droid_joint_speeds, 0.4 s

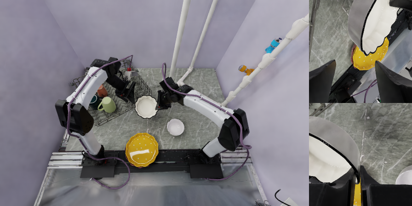R joints 39 91 74 -42 -7 40, 264 -31 162, 32 43 -84, 9 -90 -43, 6. L joints -16 103 102 -82 36 13, 281 127 220, -7 -59 -80, -50 -68 54, 64. Camera -123 6 855, 52 -2 -86, -1 -100 2

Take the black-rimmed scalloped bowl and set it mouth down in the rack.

[0.00, -0.01, -0.01, 0.00, 0.00, 0.00, 1.00, 0.01, 0.01, 0.01, -0.02, 0.01, 0.01, 0.28]
